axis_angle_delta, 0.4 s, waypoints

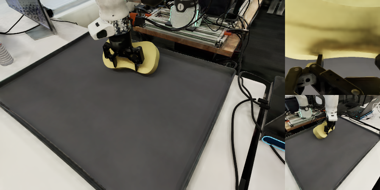R 499 -8 49, -9 -3 -100, -28 96 -1, 89. Camera 883 367 452, -54 -43 -73, -57 82 -6

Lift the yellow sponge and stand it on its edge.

position: 1.8 0.4 -3.3; rotation: -0.22 0.97 0.00 10.6
